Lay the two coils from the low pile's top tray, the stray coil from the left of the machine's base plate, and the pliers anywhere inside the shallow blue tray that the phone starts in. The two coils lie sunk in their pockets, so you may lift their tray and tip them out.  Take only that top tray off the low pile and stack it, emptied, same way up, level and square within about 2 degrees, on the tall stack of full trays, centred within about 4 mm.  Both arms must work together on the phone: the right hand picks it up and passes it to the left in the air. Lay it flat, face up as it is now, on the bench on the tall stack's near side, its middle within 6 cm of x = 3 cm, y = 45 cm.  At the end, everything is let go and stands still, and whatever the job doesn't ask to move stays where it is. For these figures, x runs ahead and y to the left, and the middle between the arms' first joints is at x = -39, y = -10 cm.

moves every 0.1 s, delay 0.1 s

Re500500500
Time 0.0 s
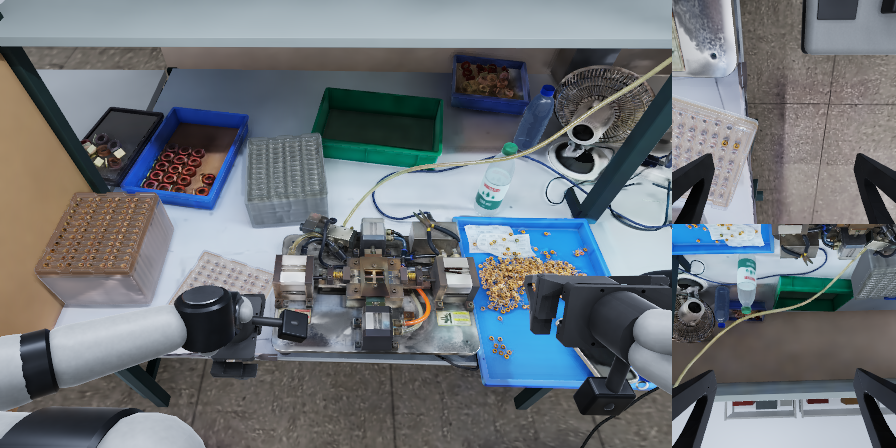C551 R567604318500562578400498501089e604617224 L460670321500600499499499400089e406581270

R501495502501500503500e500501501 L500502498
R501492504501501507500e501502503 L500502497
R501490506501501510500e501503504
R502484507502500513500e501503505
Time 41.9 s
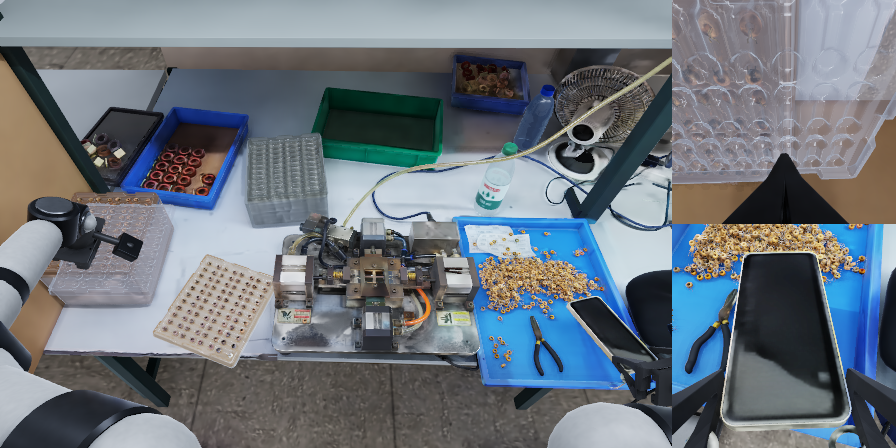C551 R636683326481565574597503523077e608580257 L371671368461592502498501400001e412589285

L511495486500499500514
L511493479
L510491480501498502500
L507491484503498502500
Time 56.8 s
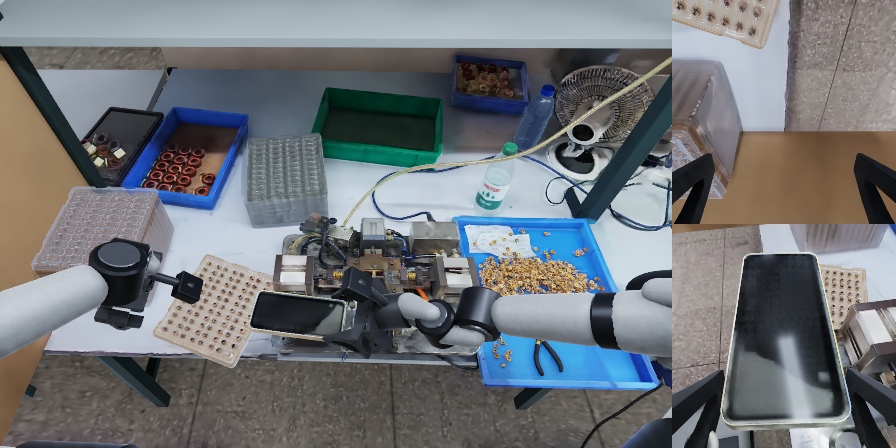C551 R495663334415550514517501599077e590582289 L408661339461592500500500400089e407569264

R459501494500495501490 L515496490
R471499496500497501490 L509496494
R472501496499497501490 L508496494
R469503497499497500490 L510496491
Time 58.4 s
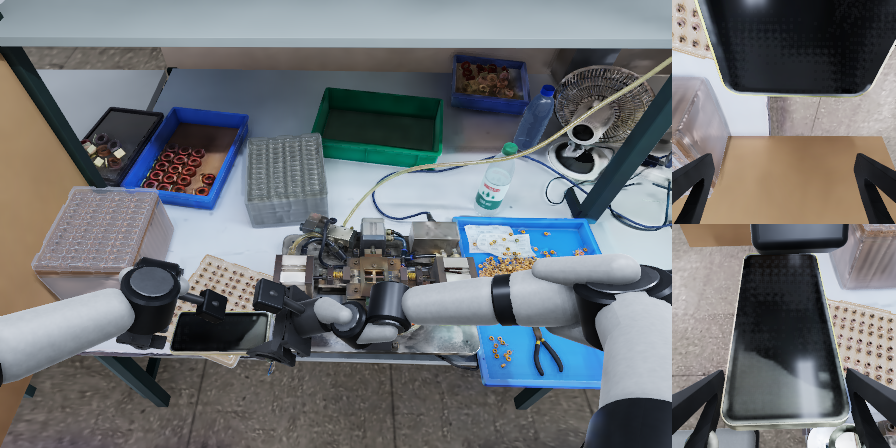C551 R462664328413550502503501600077e573592303 L420659329460592500500500400089e407567262

R492500500 L504498499
R492499499 L504499499
R494499500 L503499500
R497499501 L503499500
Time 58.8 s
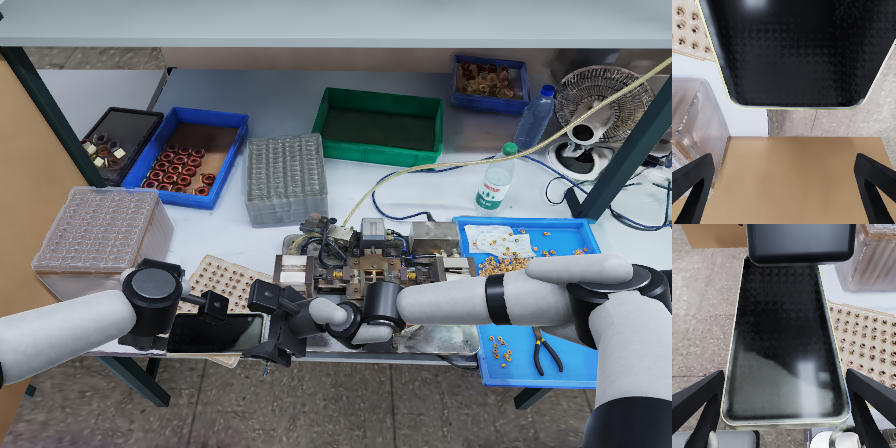C551 R460664327413550501502501600077e572592303 L420659329460591500500500400089e407567262

R498500502 L503499500
R498500501 L503499500
R498500501 L502499501
R498500500
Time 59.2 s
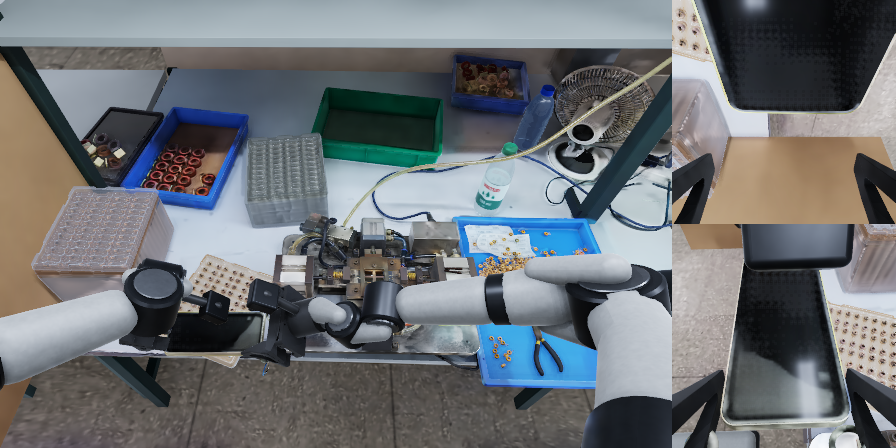C551 R460664328413549501502501600077e572592303 L421658329460591500500500400089e407567262

hold
hold
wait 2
L504502499
L508505498
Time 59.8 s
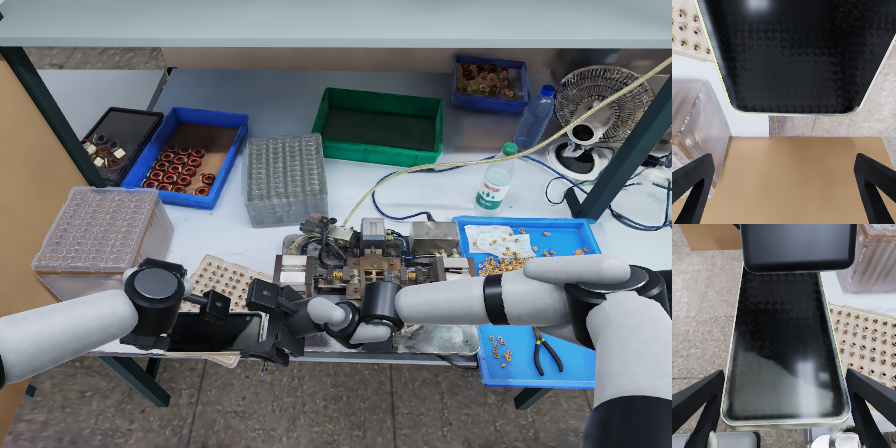C551 R460664328413549501502501600077e572593303 L421658329459591500500500400089e408567263

L514508497
L516510497498501500500
L514509497
L511508498
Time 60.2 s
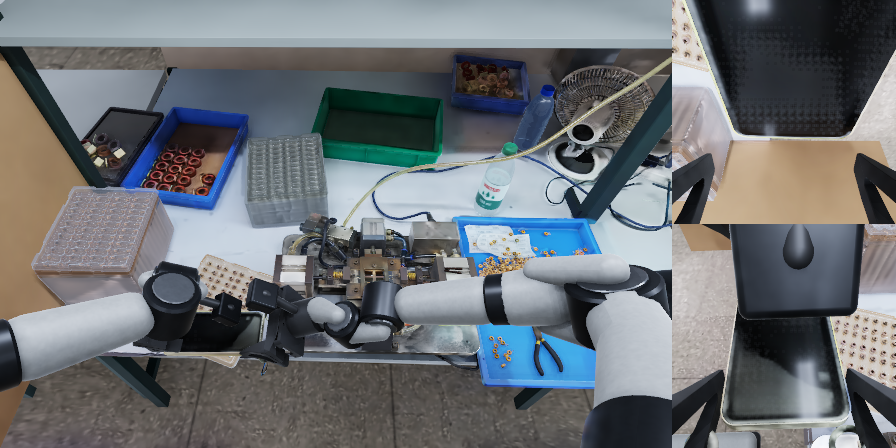C551 R460664328413549501502501600077e572593303 L426660329459591500499500400089e408569266

L508508497
L508508497
L507507497
L504505498
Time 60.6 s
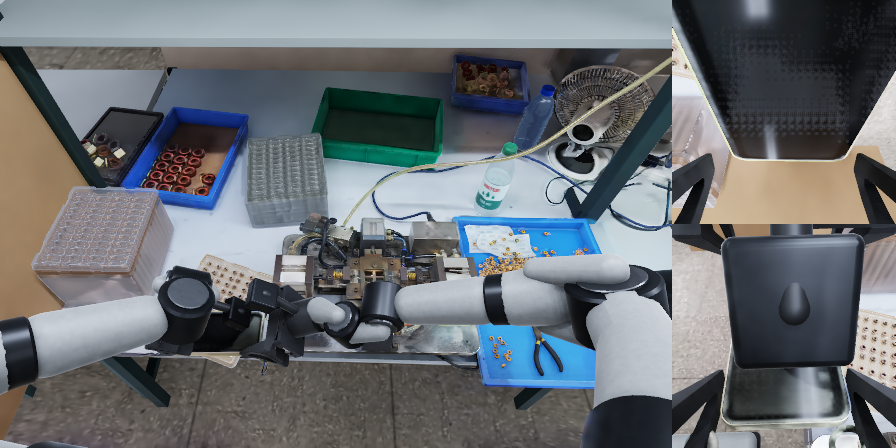C551 R460664328413549501502501600077e572593303 L429662328459591500499500400089e409571269

L503505499
L503505498
L504506498
L502505499
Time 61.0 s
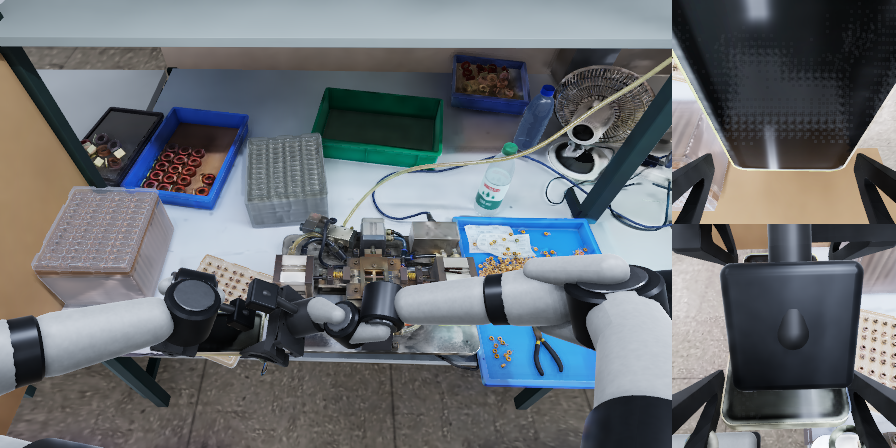C551 R460664328413549501502501600077e572593303 L431663328459591500499500400089e409571270

L502505499
L501504499
L501504499
L500503499
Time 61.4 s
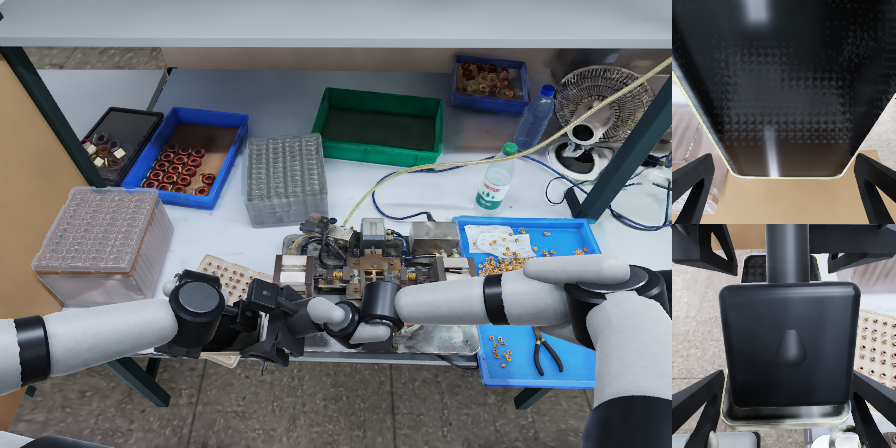C551 R460664328413549501502501600077e572593303 L432664328459591500499499400089e409572271

L499503499499500501466
L499502499499500501466
L499501500500500500479
L499501500500500500479
